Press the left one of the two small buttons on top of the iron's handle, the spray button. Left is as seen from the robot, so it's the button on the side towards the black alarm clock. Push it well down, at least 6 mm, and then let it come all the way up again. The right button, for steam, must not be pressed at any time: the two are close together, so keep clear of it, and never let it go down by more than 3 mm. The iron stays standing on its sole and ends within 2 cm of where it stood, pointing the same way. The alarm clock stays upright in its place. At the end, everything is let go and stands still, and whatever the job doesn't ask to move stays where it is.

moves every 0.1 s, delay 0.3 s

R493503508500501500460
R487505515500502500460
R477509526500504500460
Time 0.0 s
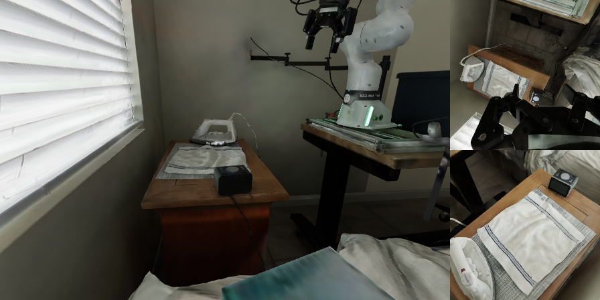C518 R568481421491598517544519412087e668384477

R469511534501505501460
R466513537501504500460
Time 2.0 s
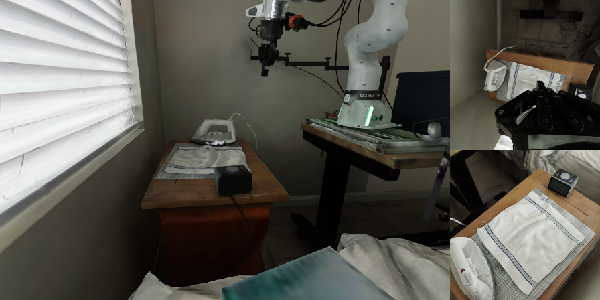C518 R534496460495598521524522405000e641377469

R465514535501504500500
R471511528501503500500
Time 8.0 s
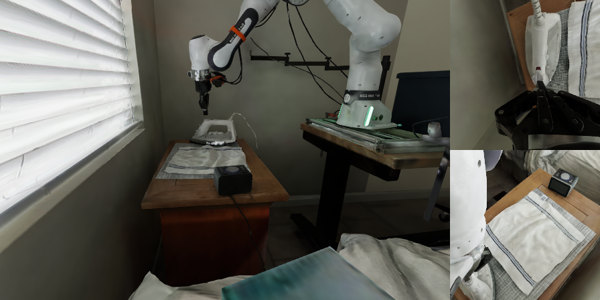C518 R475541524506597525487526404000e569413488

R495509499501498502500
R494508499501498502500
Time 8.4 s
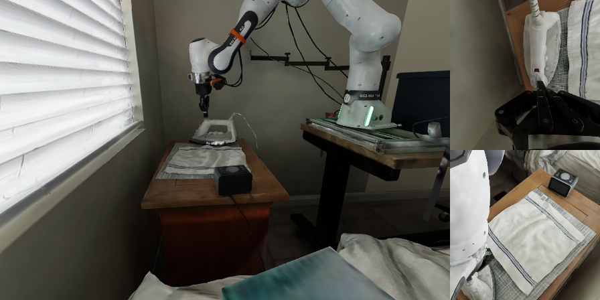C518 R475544524506597525487525404000e568414489

R495504500501498503500
R495502500501499502500
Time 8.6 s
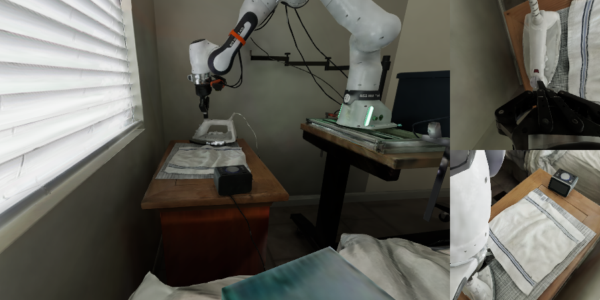C518 R475545524506597525488525404000e568415489

R495501500
R496500501
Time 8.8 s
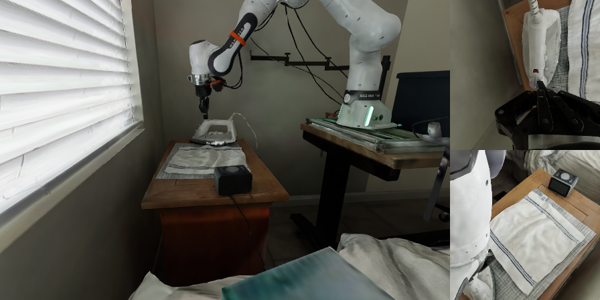C518 R475546524505597524488525404000e567416489

R496500500
R497501500
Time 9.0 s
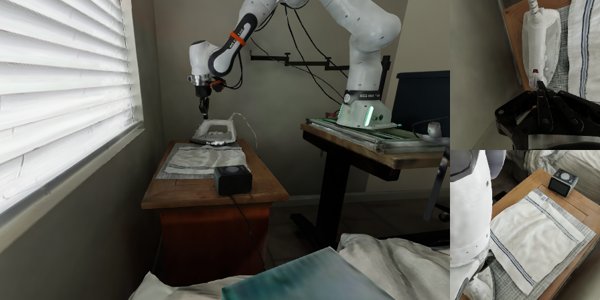C518 R475546524505597524488525404000e567416489

R498501500
hold
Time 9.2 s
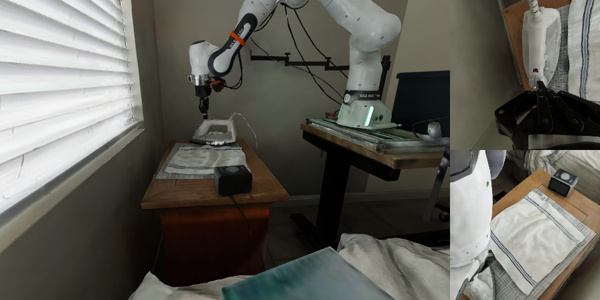C518 R474546524505597524488525404000e567416489

hold
hold
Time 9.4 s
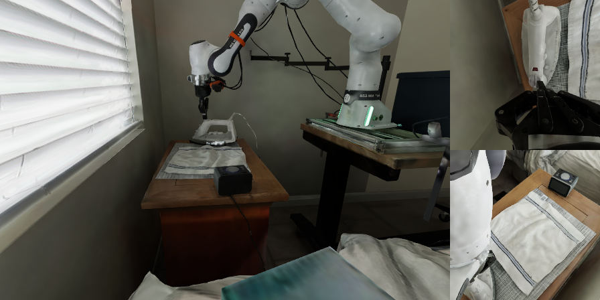C518 R474546524504597524488525404000e567416489

hold
hold
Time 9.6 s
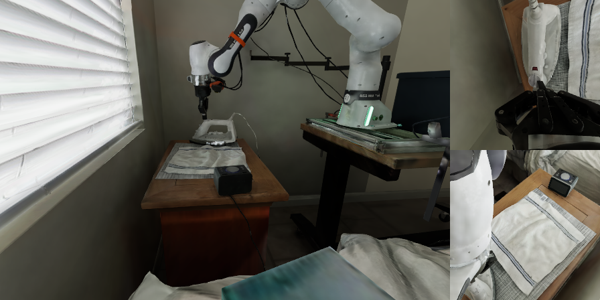C518 R473546524504597525488525404000e567416489

hold
hold
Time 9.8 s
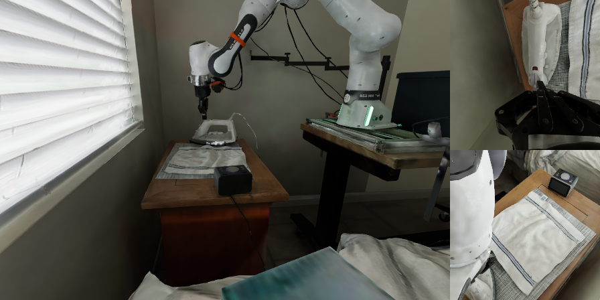C518 R473546524504597525488525404000e567416488

hold
R501500500
R501501500
R501502500
R501504500
R501505500
R501505500
R501506500
R501507500
R501509500
R501510500
R501510500
R501510500
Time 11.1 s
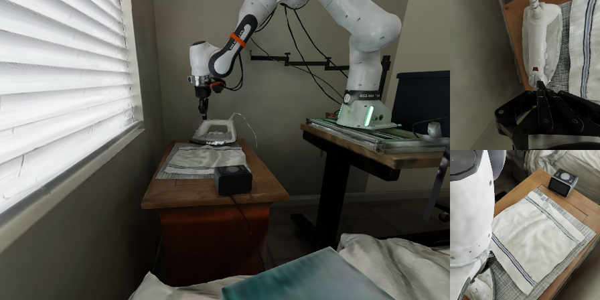C518 R474547524503597526488526404000e567416488

R501509500
R501508500
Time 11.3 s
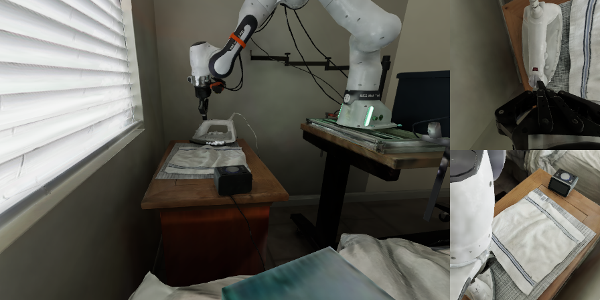C518 R474547524503597526488526404000e567416489

R501507500
R501507500
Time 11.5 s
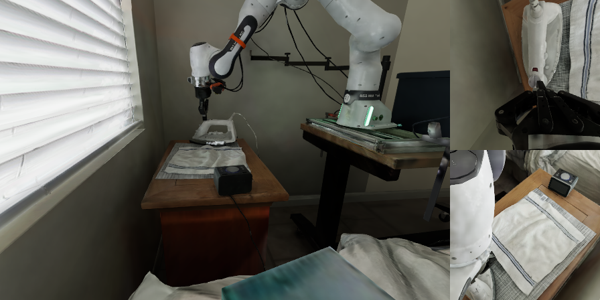C518 R474548524503597525488526404000e567417489

R501506500
R500505500
